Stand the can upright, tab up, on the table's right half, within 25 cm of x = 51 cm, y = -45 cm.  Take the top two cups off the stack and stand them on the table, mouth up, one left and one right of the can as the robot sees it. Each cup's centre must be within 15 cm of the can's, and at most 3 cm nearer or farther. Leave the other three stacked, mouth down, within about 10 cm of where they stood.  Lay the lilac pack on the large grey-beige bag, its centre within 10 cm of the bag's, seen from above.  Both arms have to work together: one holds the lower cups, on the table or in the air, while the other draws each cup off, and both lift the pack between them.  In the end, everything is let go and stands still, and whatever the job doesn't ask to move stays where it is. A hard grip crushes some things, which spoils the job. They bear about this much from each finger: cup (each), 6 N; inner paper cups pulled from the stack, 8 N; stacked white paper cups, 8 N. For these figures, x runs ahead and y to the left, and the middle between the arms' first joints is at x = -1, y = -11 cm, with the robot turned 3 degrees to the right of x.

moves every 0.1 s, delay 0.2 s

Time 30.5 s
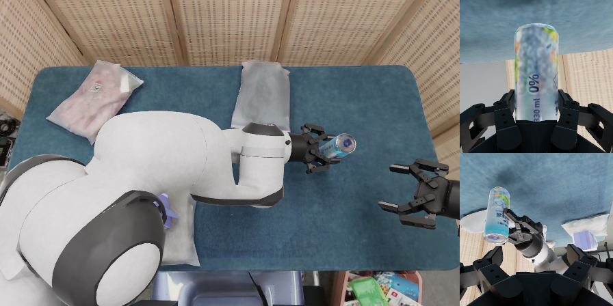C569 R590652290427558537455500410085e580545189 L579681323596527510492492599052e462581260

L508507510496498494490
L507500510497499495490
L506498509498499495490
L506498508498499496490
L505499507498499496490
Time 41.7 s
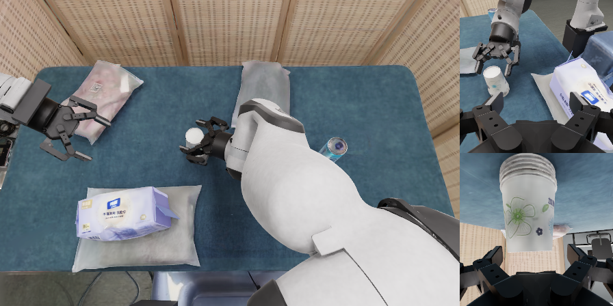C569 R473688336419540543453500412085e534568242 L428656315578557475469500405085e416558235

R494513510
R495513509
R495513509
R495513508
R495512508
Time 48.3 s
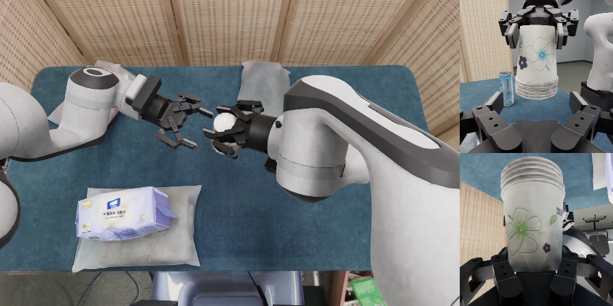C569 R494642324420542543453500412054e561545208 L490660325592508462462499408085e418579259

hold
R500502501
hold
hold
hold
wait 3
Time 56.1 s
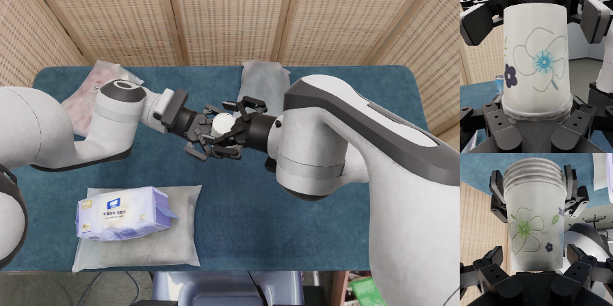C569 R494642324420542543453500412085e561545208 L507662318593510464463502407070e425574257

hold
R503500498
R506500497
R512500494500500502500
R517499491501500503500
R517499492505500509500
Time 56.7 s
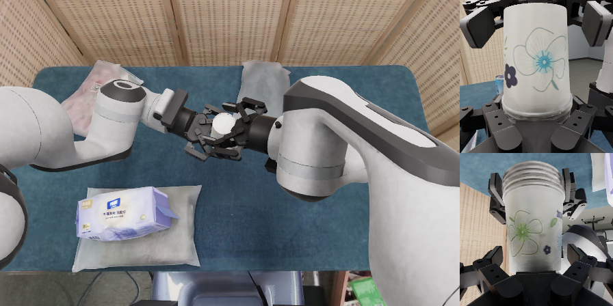C569 R494643324420543542454500411085e561545208 L507662318593510464463502407070e425574257

R514499493508500514500
R510500497512501522500
R507503501514502527500
R505509506515503530500
R505515511515503530500
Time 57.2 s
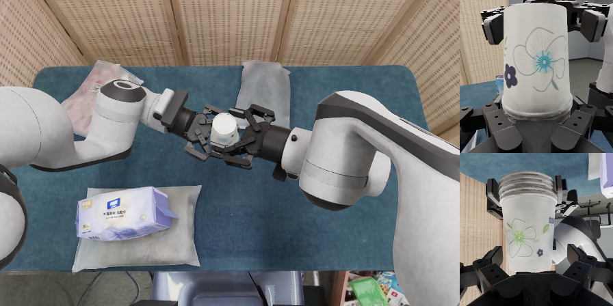C569 R498641319413524542457500410085e563546209 L507662318593510464463502407070e425574257

R504520514514503527500
R503523516512503524500
R501522517509503517500
R499519518507502511500
R494514519504502505500
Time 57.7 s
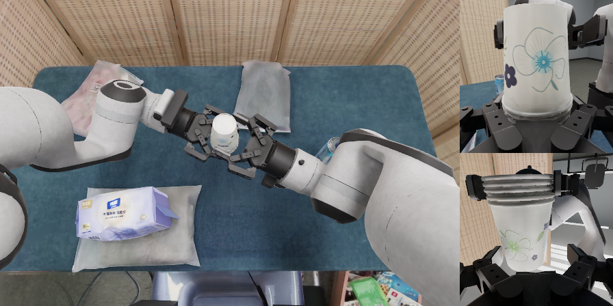C569 R500641317412481542457498410085e557551225 L507662318593510464463502407070e425574257

R492509520502502502500
R489506520
R489506520
R490508519
R491510518
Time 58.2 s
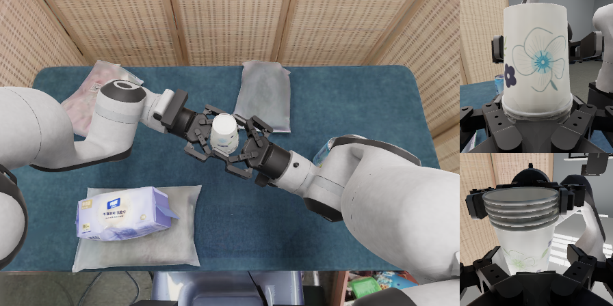C569 R498643319413472541458499409085e553556234 L507662318593510464463502407070e425574257

R493512517
R495513517
R496513516500503499500
R496513516500503499500
R496512513
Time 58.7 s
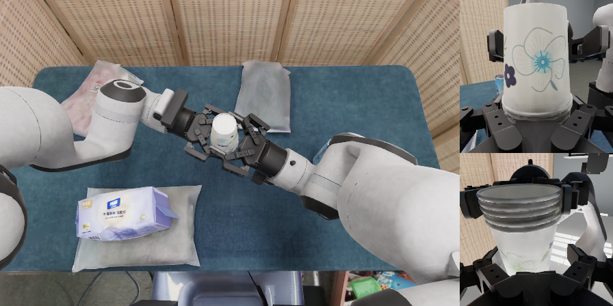C569 R497643320413471541457499410085e552557235 L507662318593510464463502407070e425574257

R496509509
R498505505
hold
R501497500
R501496499 L501499499
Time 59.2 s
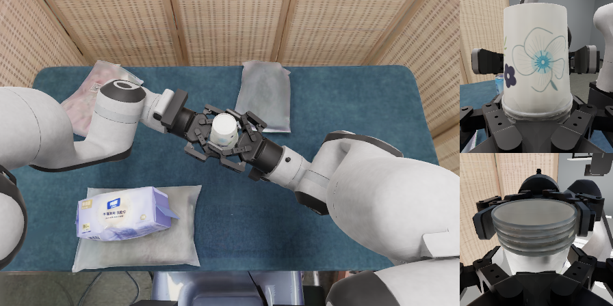C569 R495647324414473543456499410085e550559238 L507662318593510464464502407070e424574257

R501496498 L501499499
R501497498 L501499499
R501497498 L501499499
R501497498 L501499499
R501497498 L501499499
R501497498 L501499499
R501497498 L501499499
R501497498500500500476
R501497498500500500476
R501497498499500500479
R501498498499500500493
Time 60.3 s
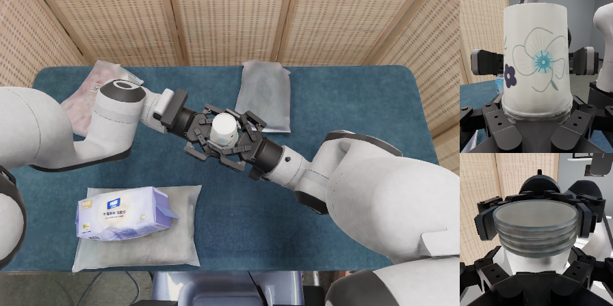C569 R495646324414472543456500410068e550559238 L507662318593510464464502407070e424574256

R501498500
hold
hold
hold
hold
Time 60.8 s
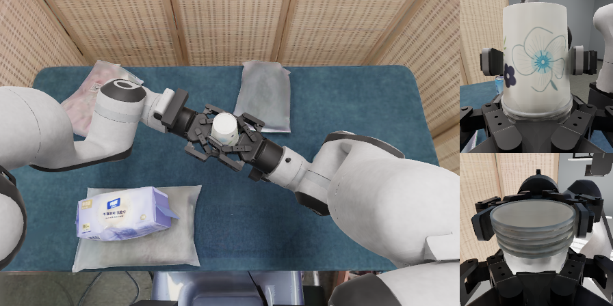C569 R495646323414473543455499411061e550559237 L507662318593510464463502407070e425574256

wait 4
R500499500
R500498500
R500495500
R500492500
R501487500
R501483499
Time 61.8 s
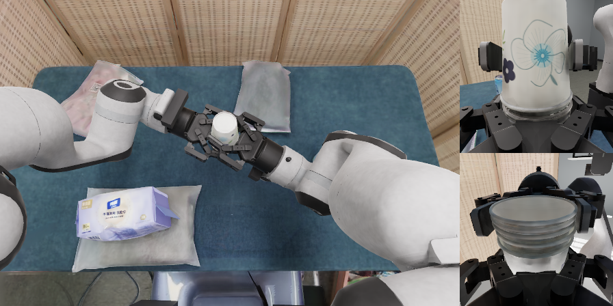C569 R495644323414472543455499410061e551558236 L507662318593510464464502407070e424574256

R501473499
R502464498
R502457496
R502453494
R502461493
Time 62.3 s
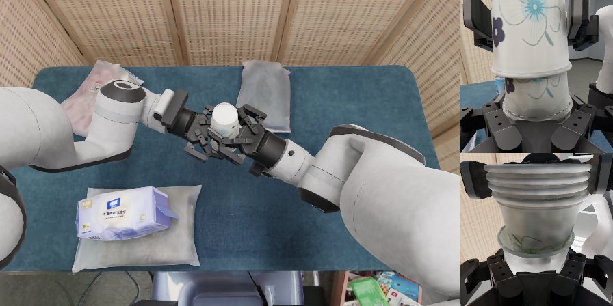C569 R496634325414472544455498411061e555553229 L507662318593510464464501407070e424574256

R501471491
R499487490 L500500502
R497500490 L500499502
R496509491 L500499502
R496512492 L500499502
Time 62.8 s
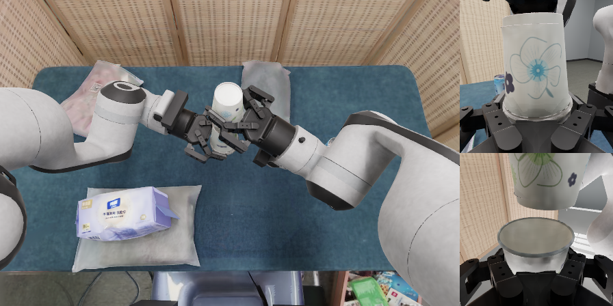C569 R497620325415471545454499411061e560548218 L507662317593510464464501407070e424574256

R496512493 L500499502
R496511494 L500499502
R496509495 L500499502
R497507498
R498505500
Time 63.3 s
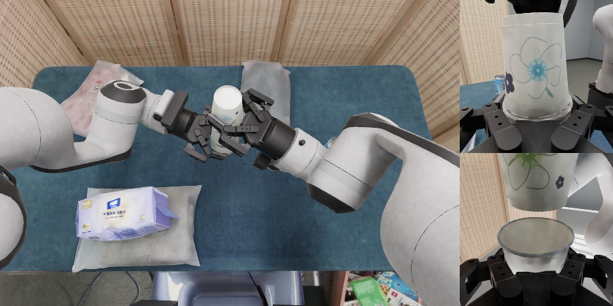C569 R497621323415472544455498411061e560548218 L507662318593510464463502407070e424574256

R499503501
R500503502
R500503502
R500502502
hold
hold
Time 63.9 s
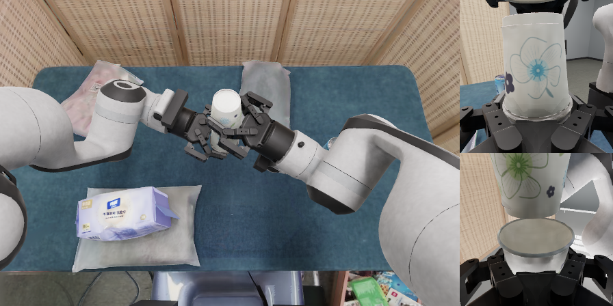C569 R496622323414473543455498411061e560548218 L507662318593510464463502407070e425574256

R499498501
R499498501
R499498501
R499499502
hold
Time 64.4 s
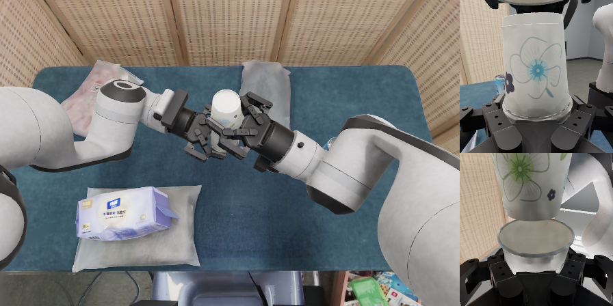C569 R496622323414473543455499411061e560548218 L507662318593510464463502407070e425574256

hold
hold
hold
hold
hold
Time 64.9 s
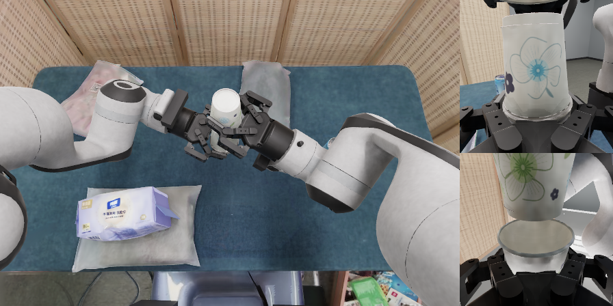C569 R496622323414473543456499410061e560548219 L507662318593510464463502407070e425574256

hold
R505499497
R510498494
R525497487497500502500
R539495480493500503500
R552494478477500509500
R559490477462501515500
R564488486447502524500
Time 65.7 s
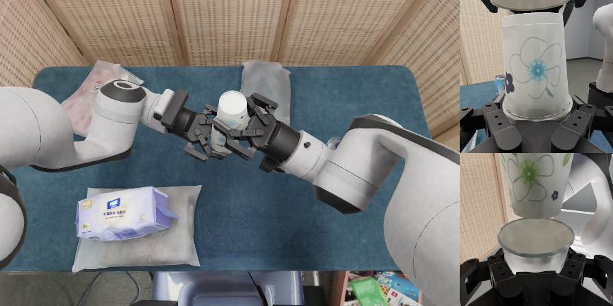C569 R501624322413474543457495410061e561548218 L507662318593510464463502407070e425574256

R565488494438503530500
R571498505433505536500
R576510512432507538500
R560512508449506530500
R554528509449509534500
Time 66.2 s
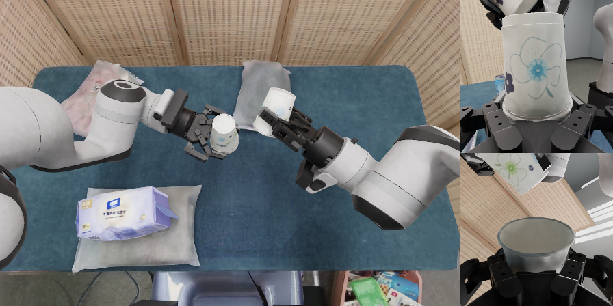C569 R524623325421485559467429437061e569545207 L507662318593510464463502407070e425574256

R548541510445511538500
R535561508441514545500
R525577507440518549500
R514589503442521552500
R505597500444523554500
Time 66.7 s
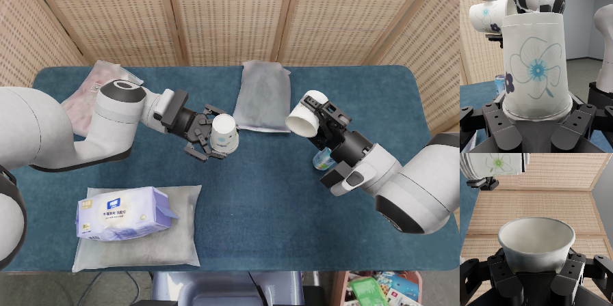C569 R544637330434501575513402512061e569546210 L507662318593510464463502407070e425574256

R499599499447525556500
R498599498450527557500
R499595498457527553500
R501591499463527549500
R502578501474521536500e486536554
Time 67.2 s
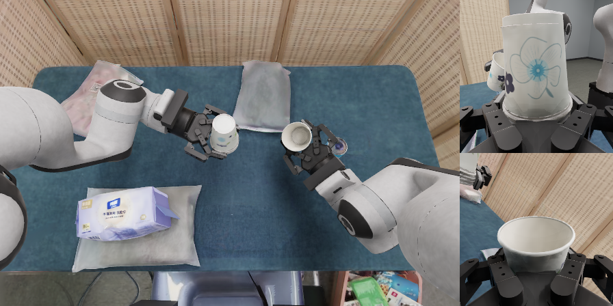C569 R545669330451516586572451550061e561552227 L507662318593510464463502407070e425574256

R503567503483515525500e495537551
R506550505491510515500
R509537505495508510500
R508523505497506506500
R506513504498505505500
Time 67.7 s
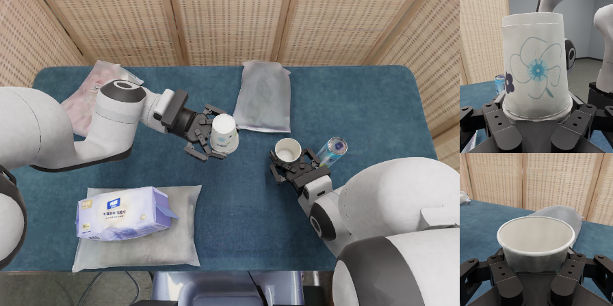C569 R544696330461526588591495542061e554564245 L507662318593510464463502407070e425574256

R504507503499505504500e514504506
R503505502499505504500e516503505
R504506501499505503500
R506509501499504502500
R505510501499504501500
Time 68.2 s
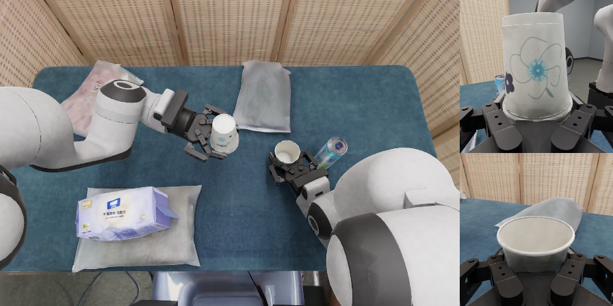C569 R544700330461526588591498541061e555568250 L507662318593510464463502407070e425574256

R503511501500503501500
R503509501500503501500e516506507
R503508501500503501500e519505506
R505505501500503501500
R506502501500503501500
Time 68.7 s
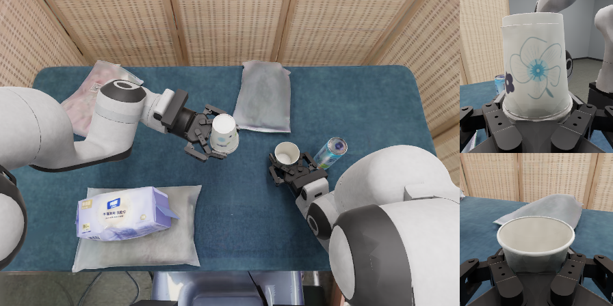C569 R544703330461526588591499540061e557570252 L507662318593510464463502407070e425574256

R504501500
R502501500
R501501499
R502501499
R502502499
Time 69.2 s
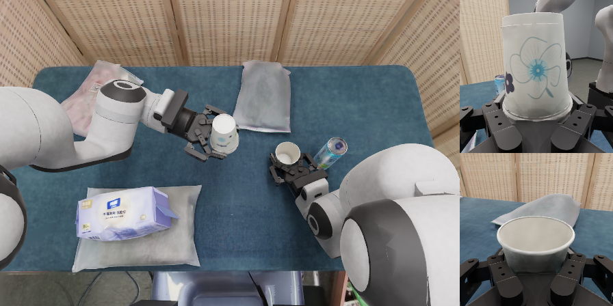C569 R545704331463525589592499539061e560571253 L507662318593510464463502407070e425574256

R502502499
R502502499
R502502499
R502502499
R502502499
